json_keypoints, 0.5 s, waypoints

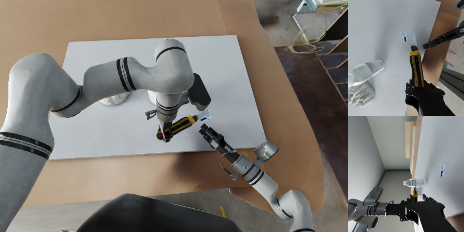R 359 -53 143, 56 83 1, 0 1 -100, 40. L 322 83 152, -5 10 -99, -87 -50 0, 43. Camera 132 7 721, 41 9 -91, 21 -98 0
{"right": {"points": [291.1, -152.2, 142.0, 358.4, -53.1, 172.7, 358.6, -52.8, 112.9]}, "left": {"points": [328.6, 71.1, 270.8, 294.6, 66.8, 151.5, 349.4, 98.5, 151.6]}}

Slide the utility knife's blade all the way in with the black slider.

{"right": {"points": [321.6, -106.6, 141.4, 388.3, -7.1, 167.8, 388.8, -6.9, 117.4]}, "left": {"points": [328.6, 71.1, 270.9, 313.4, 77.6, 151.6, 330.7, 87.7, 151.6]}}
